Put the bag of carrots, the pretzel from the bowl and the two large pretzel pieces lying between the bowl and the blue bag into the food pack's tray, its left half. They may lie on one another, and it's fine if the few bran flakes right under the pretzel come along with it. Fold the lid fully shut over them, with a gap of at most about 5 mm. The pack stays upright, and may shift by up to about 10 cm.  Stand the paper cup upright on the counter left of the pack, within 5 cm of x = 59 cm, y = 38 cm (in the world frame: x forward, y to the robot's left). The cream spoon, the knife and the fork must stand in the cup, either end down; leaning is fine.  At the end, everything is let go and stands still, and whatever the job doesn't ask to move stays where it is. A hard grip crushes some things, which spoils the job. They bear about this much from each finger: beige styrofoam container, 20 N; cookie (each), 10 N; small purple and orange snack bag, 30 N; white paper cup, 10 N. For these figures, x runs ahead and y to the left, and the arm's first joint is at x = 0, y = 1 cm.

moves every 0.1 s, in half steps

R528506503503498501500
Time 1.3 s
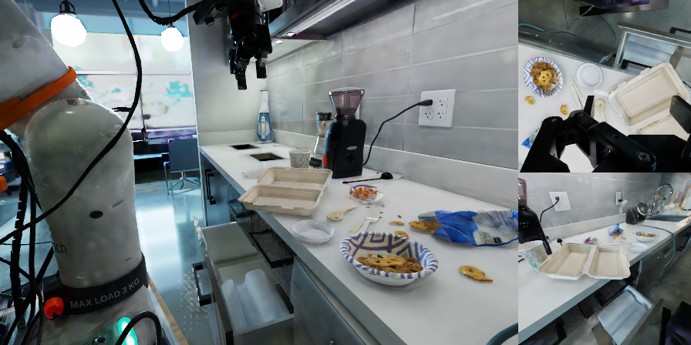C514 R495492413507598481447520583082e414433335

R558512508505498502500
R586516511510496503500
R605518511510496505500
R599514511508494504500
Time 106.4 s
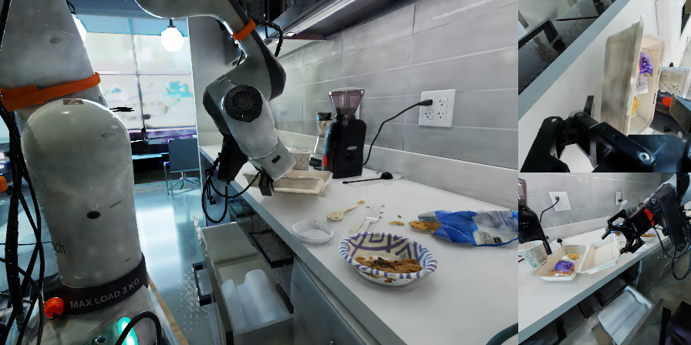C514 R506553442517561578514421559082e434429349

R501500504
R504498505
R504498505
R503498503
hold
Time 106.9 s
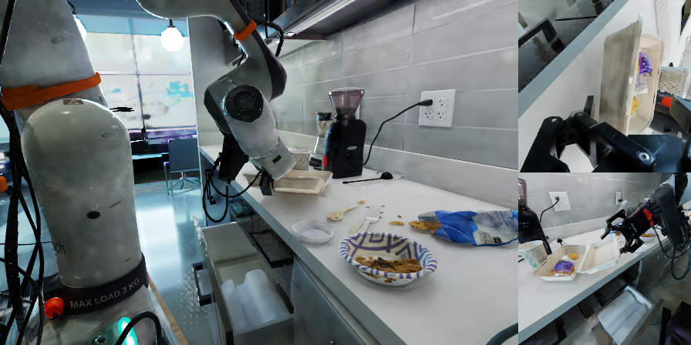C514 R507553442517561578514420559082e434429349

hold
hold
hold
R504508507
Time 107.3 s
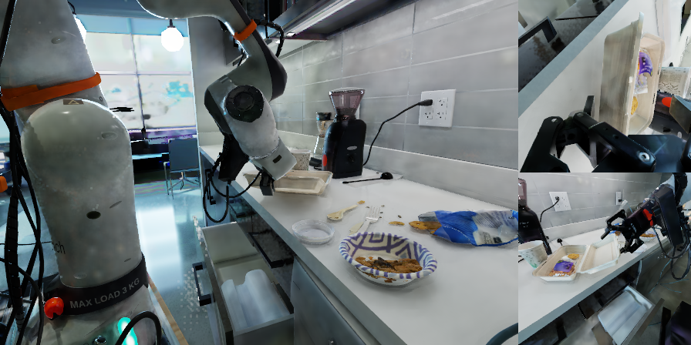C514 R507553442517561578513420559082e435429350

R510518516500496500500
R515526525
R519532531500494500500
R522534533
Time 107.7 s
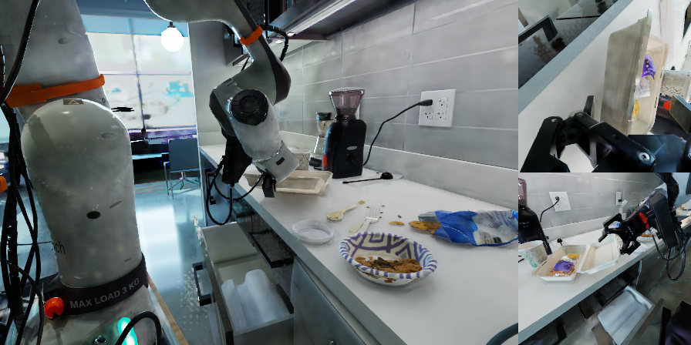C514 R508556445515561578511421560082e439430352

R523532530503496501500
R520522521
R515512514
R511504507
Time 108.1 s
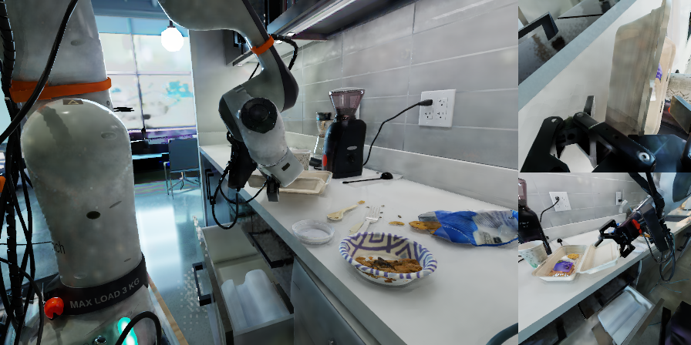C514 R509560448513562577510421561082e445430356

R508498504
R507478508
R511460513
R510442518
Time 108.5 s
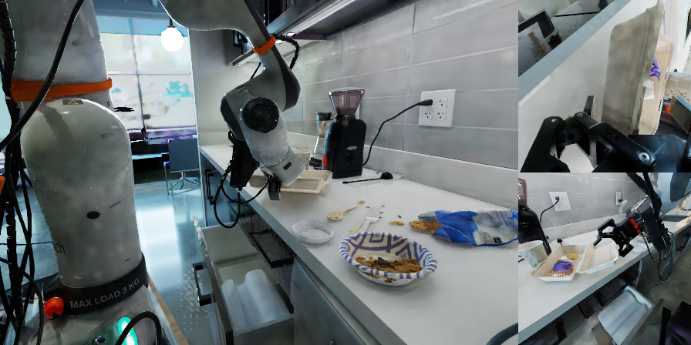C514 R511558449513561578509421560082e445431356

R508428518
R505420520
R501418521
R498416526498498501500
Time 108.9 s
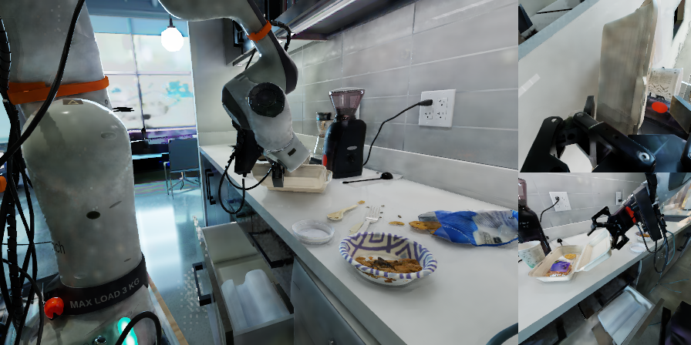C514 R513549453513559580509419558082e442430354

R498416530496494501500
R500416536496490501500
R503416541496488501500
R501440529496492501500
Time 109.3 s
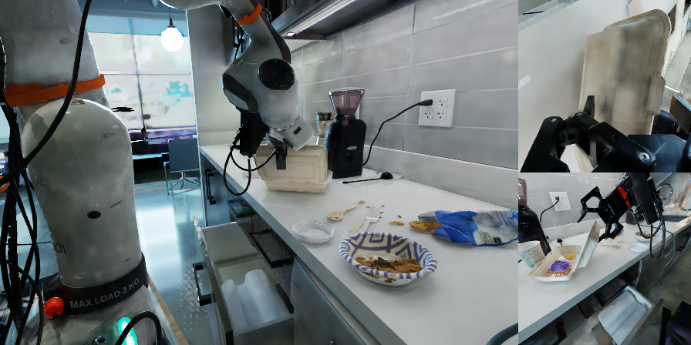C514 R515538459508560580505420560082e439430352

R495462516
R491482505
R487490500
R487492498
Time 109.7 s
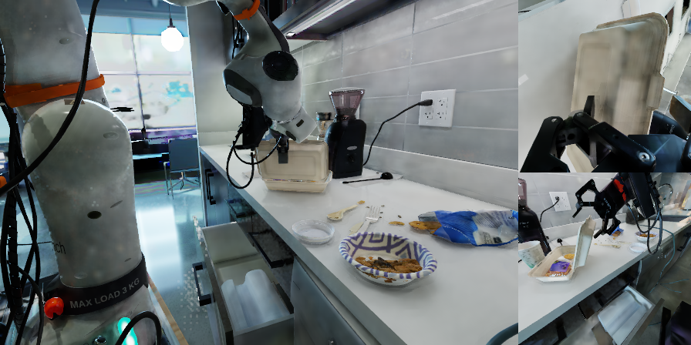C514 R515535460507560580504420560082e438429352

R487492498
R489490499
R490492497
R492494496
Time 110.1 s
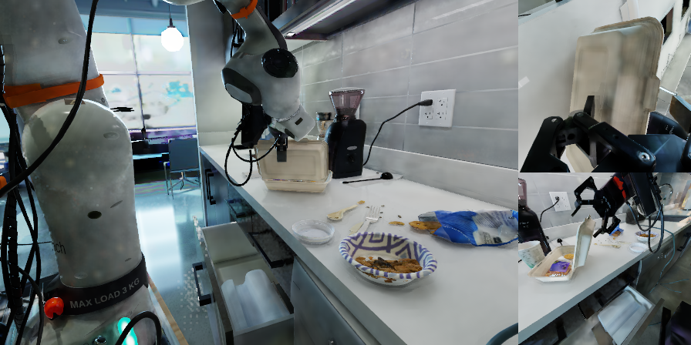C514 R514534461506560580505420560082e437429351

R494498496
R496502493
R498504494
R499504496
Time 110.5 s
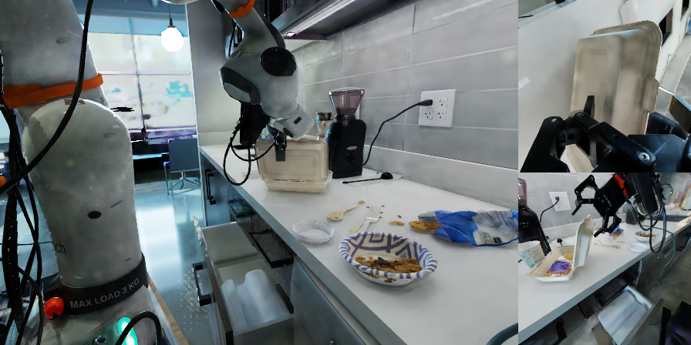C514 R514534460506560579505420560082e436429351

hold
hold
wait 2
R508490525500490500500
R515478545500482500500
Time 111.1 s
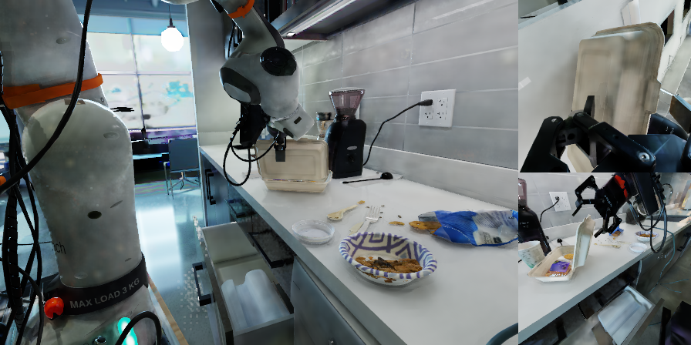C514 R513534461505561579503421561082e437429351

R525470574503474501500
R536468593503468501500
R540480586503474503500
R546496590501472504500
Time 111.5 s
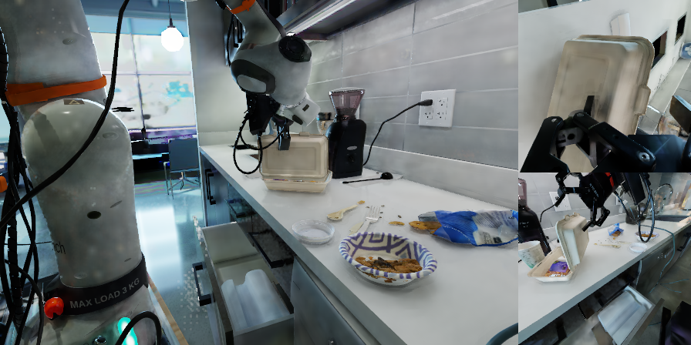C514 R514528470494562579493421561082e441430354

R547508596499472504500
R544512586498474505500
R546522592491476503500
R546532596484478501500
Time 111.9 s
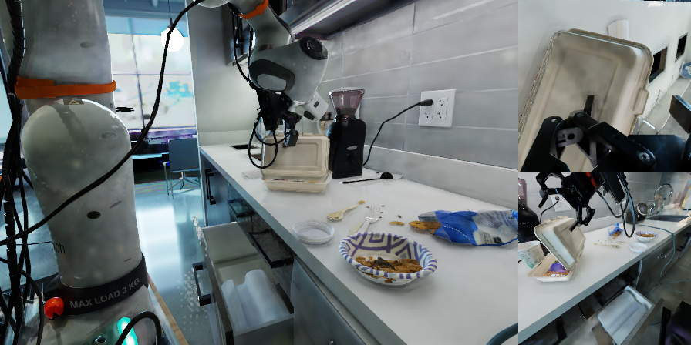C514 R517528480485565574485424563082e451432361

R540532588483482499500
R537542595484488501500
R535552596485494501500
R535552585489498499500
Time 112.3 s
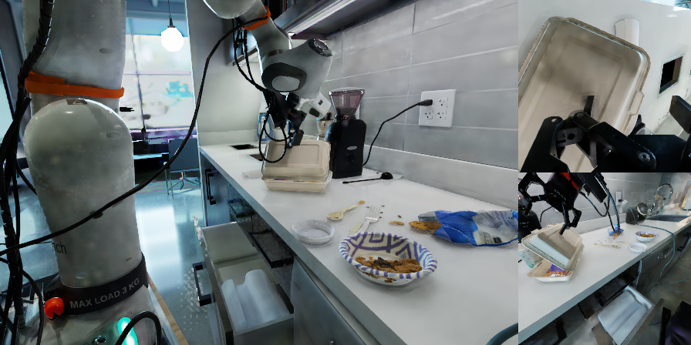C514 R519532490480572566479431569082e460436368

R537556578491500499500
R538556567493502498500
R537552559
R535548552
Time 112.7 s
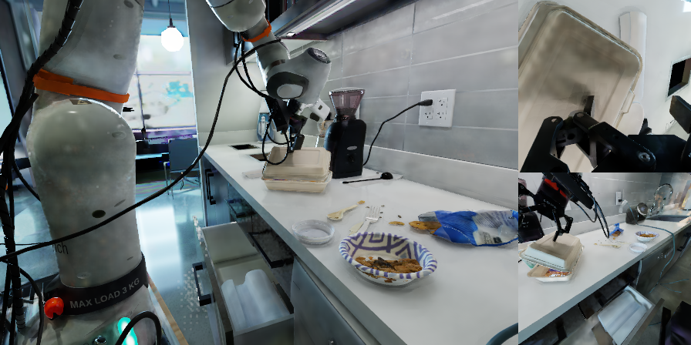C514 R521538497480575563478434572082e465440374

R531538542497504499500
R529536536
R528532533
R527532531
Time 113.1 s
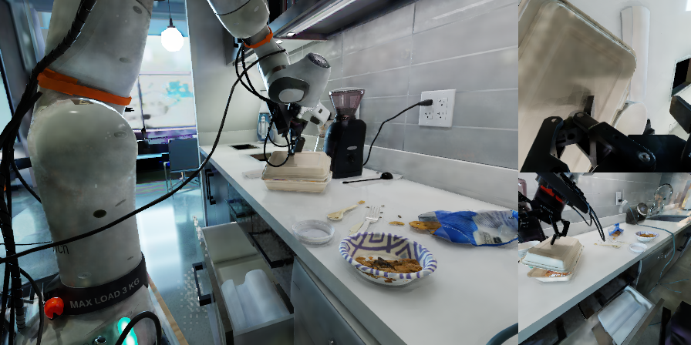C514 R522540500481576562478435573082e467443376

R527534529497502499500
R526536527
R526536527
R523530524
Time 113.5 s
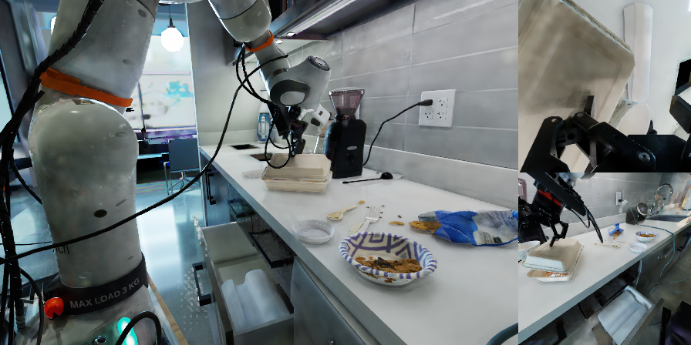C514 R523542502481577561478436573082e469444378

R524526521
R523522518
R522520516
R520520516
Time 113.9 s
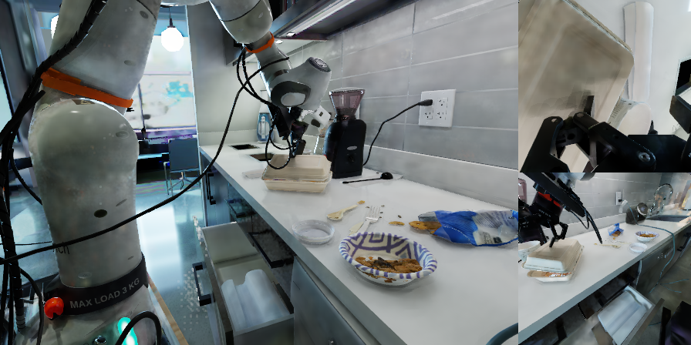C514 R523543502481577561478436573082e469445379

R520520516
R518518515
R512514511
R508508506
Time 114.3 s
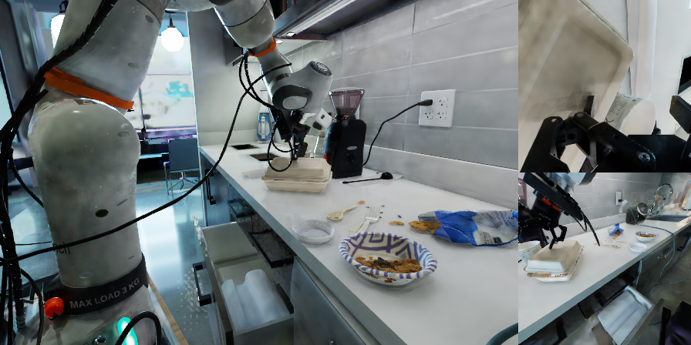C514 R526546504482577561479436574082e471447381

R503500503
R500496500
R497494497
R497496497
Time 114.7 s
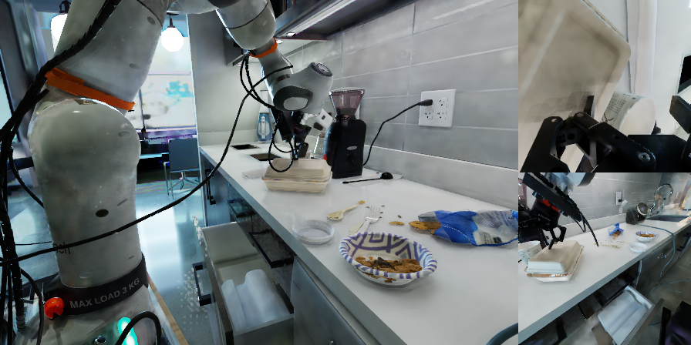C514 R526546505482577562479436574082e471447381

R496498495
R496498495
R496498495
R496498495
R496498495
R496498495
R496498495
R496498495
R496498495
R496498495
R496500495
R496500495
R499504496
R499506498
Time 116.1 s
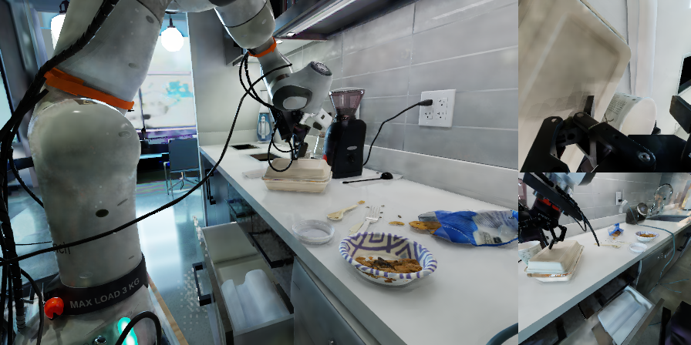C514 R526546504482577561479436574082e471447381

R500508500
R503510501
R503512501
R503512503
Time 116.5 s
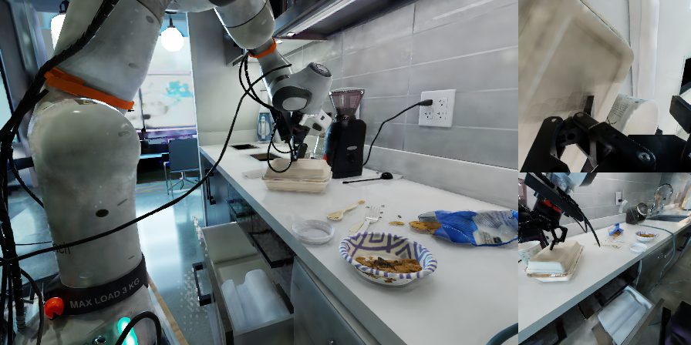C514 R525546503481577561479436574082e471447381

R506514504
R506514506
R506514506
R507516508
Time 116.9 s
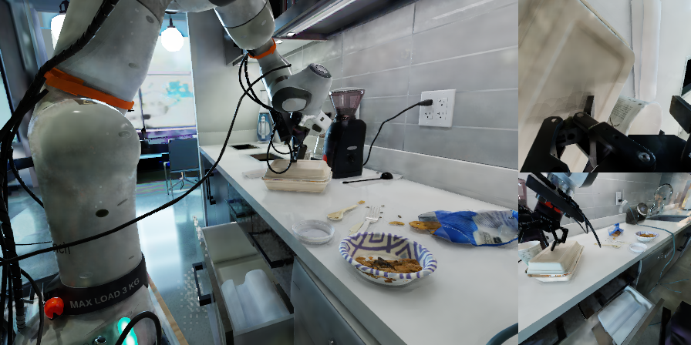C514 R525547503481577560479437575082e471447381

R507518508
R508518510
R508520512
R508520512
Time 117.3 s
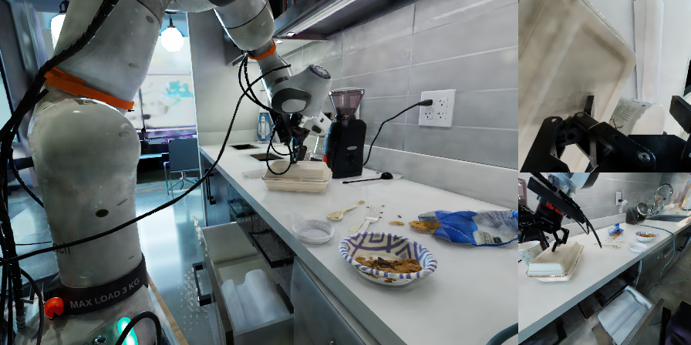C514 R525548502481578560479437575082e471447381

R509522514
R509522514
R510522516
R510522516
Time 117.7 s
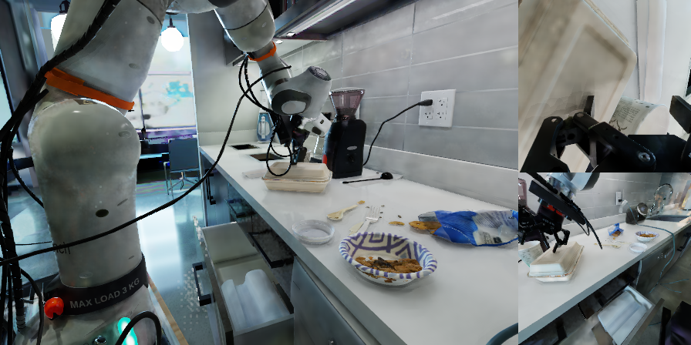C514 R525550502481578560479437575082e471447381

R510520516
R510520516
R510520516
R510520516
R507520514
R507520514
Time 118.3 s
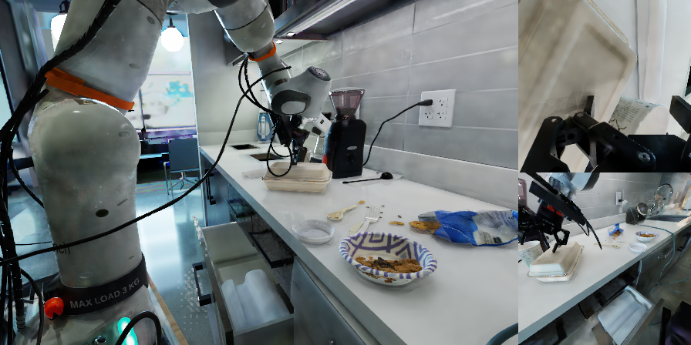C514 R525550502482578560479437575082e471447381

R507520514
R500500500500500500500
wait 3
R501480502
R499460503
R499452504494492496500
R498448507488486489500
R496452512480476486500
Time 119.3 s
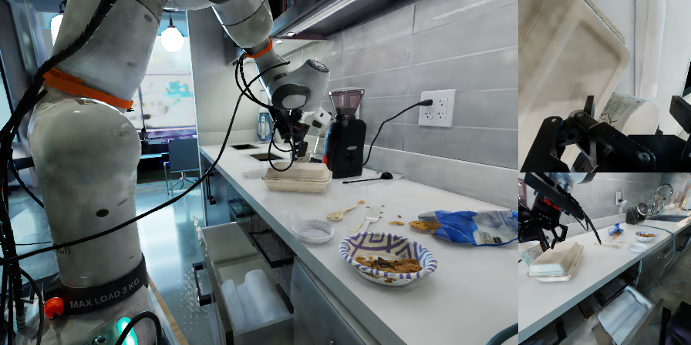C514 R525545503484580557472441576082e470446381

R497460516477470482500
R498468520474466479460
R501476523472466480460
R505484528469466479460
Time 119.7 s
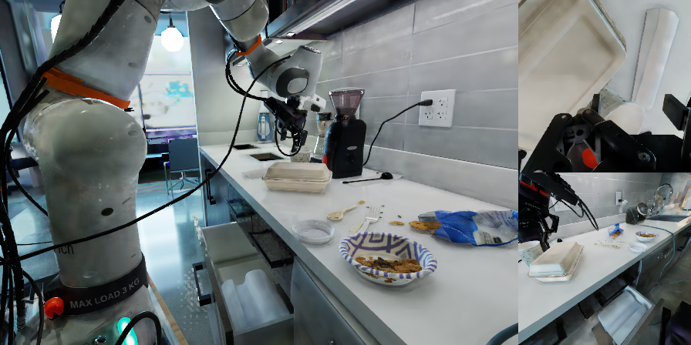C514 R523540504486589544453455576065e468446383

R509492533469466479465
R513496538469466477474
R514500540469466477484
R516500541469466477493
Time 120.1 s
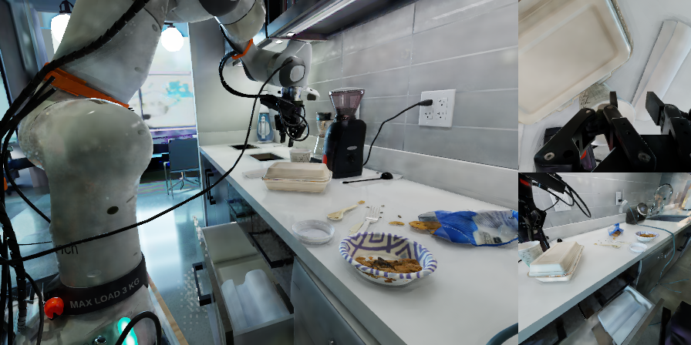C514 R523538507491595529434472570035e468450388

R516500541469466477500
R518498540469466477500
R518498540470466474500
R519498538471466476500
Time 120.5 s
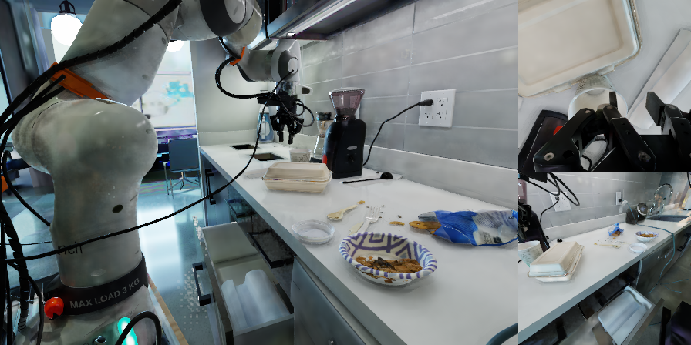C514 R522537511500599515421491561035e468456396

R518500534473468477500
R519500530476472481500
R520500527477474482500
R519500525477474482500
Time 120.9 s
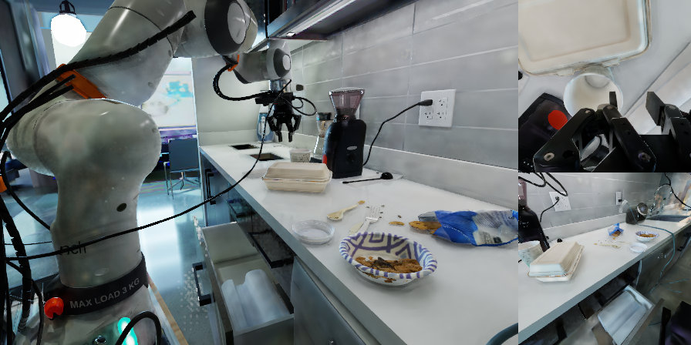C514 R523536515509600505413505550035e467463403

R519500525477472482500
R515502520483480487500
R514504516489488493500
R515504507492494496500
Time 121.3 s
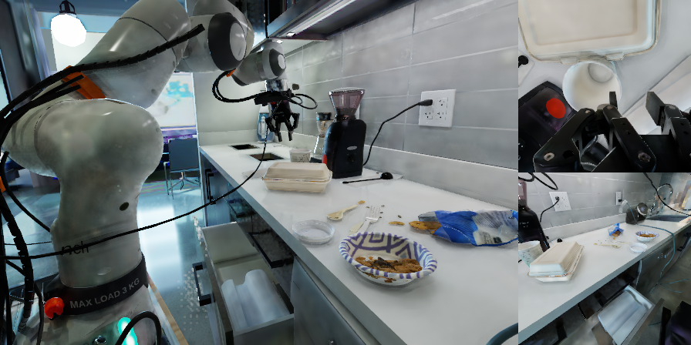C514 R523536518514599500410513542035e466469408

R515502501495496498500
R514500497495496498500
R509500497496496499500
R509498501
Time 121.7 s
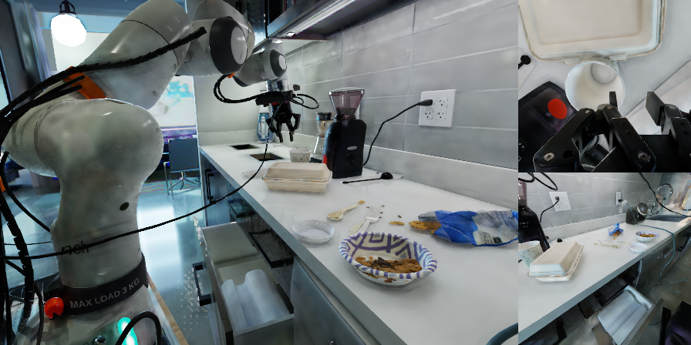C514 R524537517514599498410514541035e467471409

R508496504
R504492505
R501494504
R501494502
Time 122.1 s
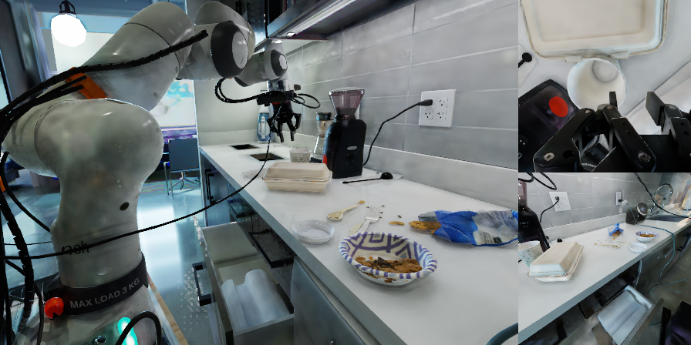C514 R525537518515599498409514540035e467473409

hold
hold
hold
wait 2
R504518505505514496500
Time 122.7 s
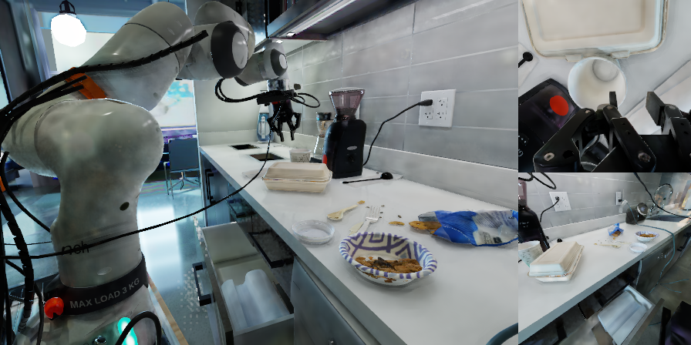C514 R525536518515599498410515540035e467473409

R510536509511528494500
R513550514514536491500
R511558515516534490500
R508546510513526494500
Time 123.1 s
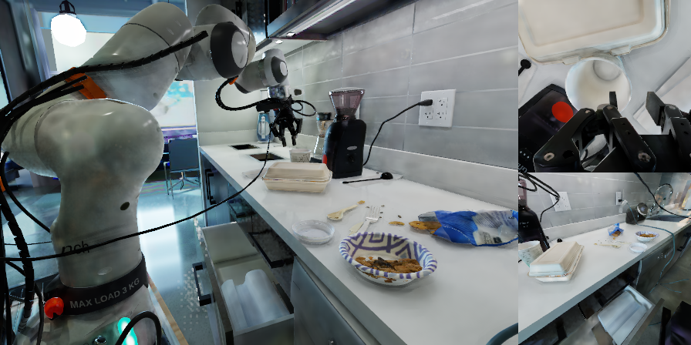C514 R527542519518598500416515552035e467473410

R504538505509518495500
R503530503508512497500
R503528503506508498500
R503524503506506498500
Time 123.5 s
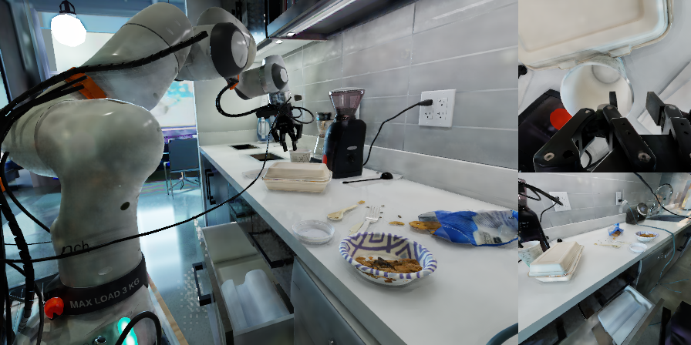C514 R528547520519598500418515555035e467473410

R503524503506506498500
R504522505506506498500
R504522505506506498500
R504524505506506498500
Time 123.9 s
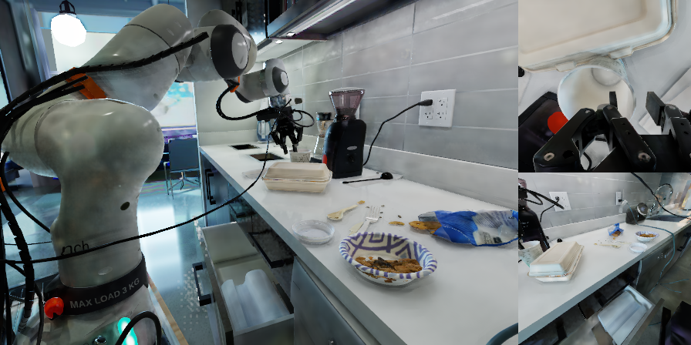C514 R528550520519598500418516556035e467474410

R504520505506504498500
R504516505506504498500
R501510504506504498500
R501506504506506498500
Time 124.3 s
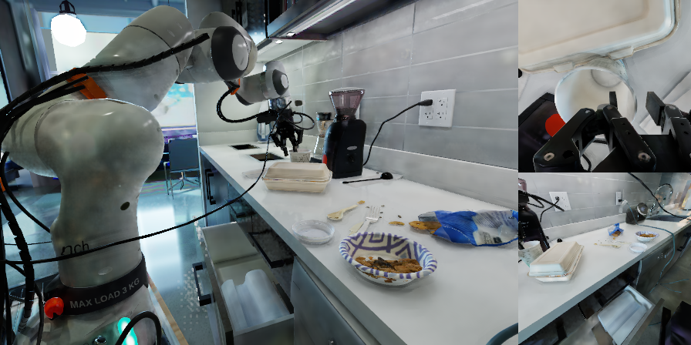C514 R529551520519598500418516556035e467474410

R501504504506506498500
R501504504506506498500
hold
hold
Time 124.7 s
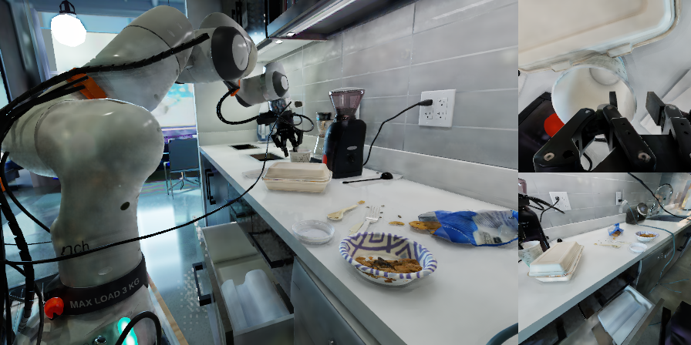C514 R529553521520598502420515557035e467474410

R498496494
R498492494
R498490494
R498492494
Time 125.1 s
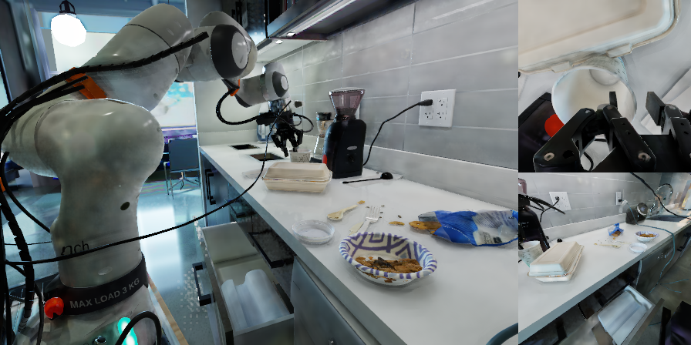C514 R529552521520598502420515558035e467473410

R499496496
hold
hold
hold
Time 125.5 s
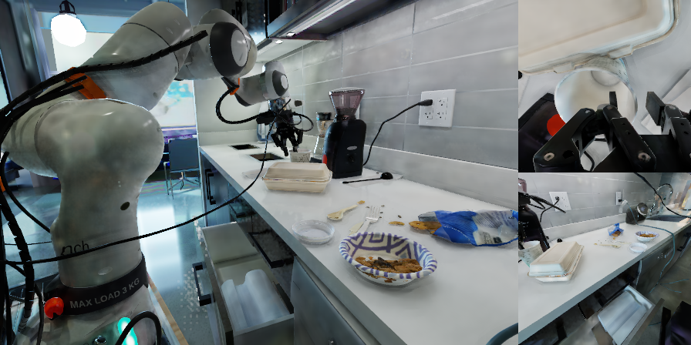C514 R529552520520598502420515558035e467472409

hold
hold
hold
R499502503501498502477
R499502503501498502477
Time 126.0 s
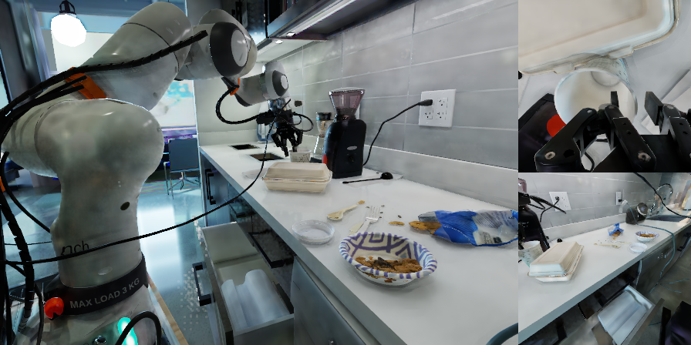C514 R529552520520598502420515558028e467472409

R499502503501498502480
R499502503501498502490
hold
hold
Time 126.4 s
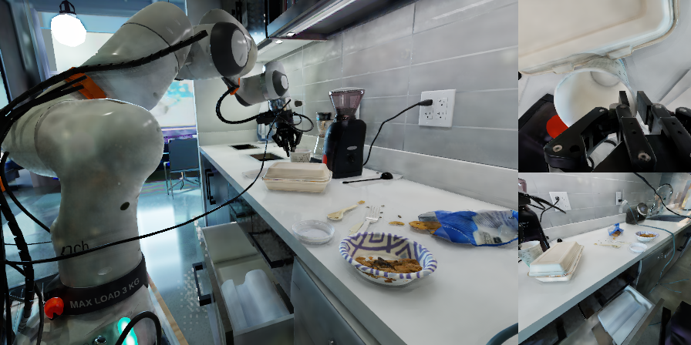C514 R529552520520598502420515558013e467472409

hold
hold
hold
hold
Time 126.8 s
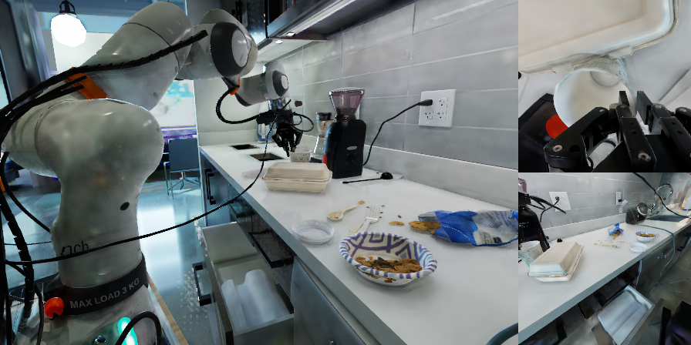C514 R529552520520598502420515558013e467472409

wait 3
R501500502
hold
hold
R499500503500500500494
R499500503500500500494
hold
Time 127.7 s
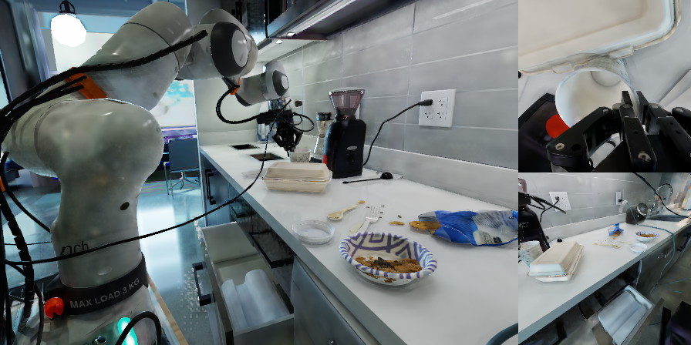C514 R529552520519598502420515557007e467472409

hold
R492500507
R484500514502498499500
R470500519502490499500
R461500522500482500500
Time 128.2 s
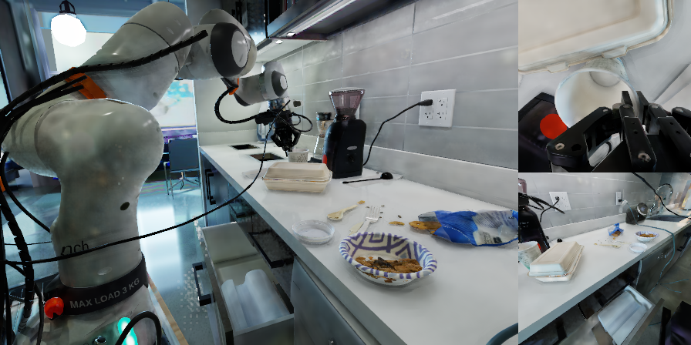C514 R526552521519598503418514555007e467472409

R452500521496468499500
R446500516494460500500
R440500510490454501500
R438500504485452501500
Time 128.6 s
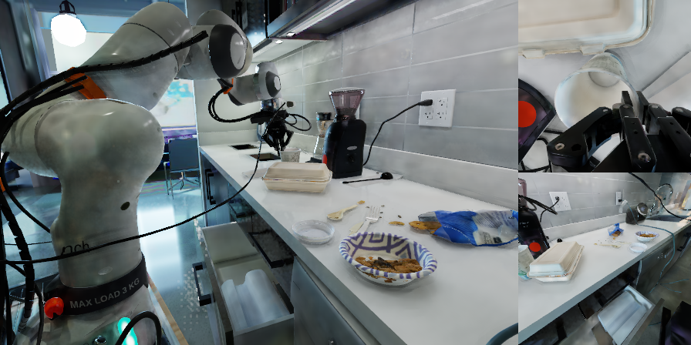C514 R518552525516599505408513538007e465472410

R437500494479450501500
R438500485475450500500
R444500479480450498500
R451500479486450496500
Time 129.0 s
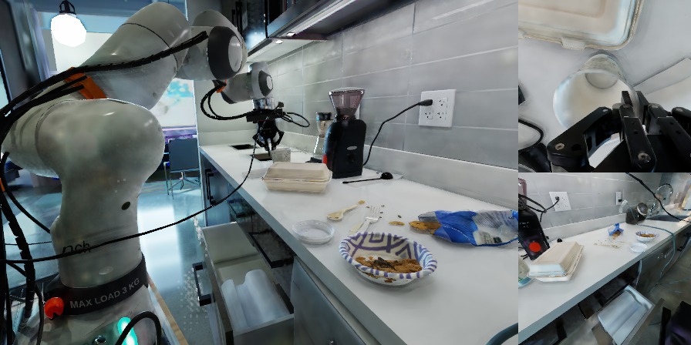C514 R508552526513599502402512513007e463472411

R456500471490448495500
R457500462492448494500
R457500455494448496500
R457500449496448495500
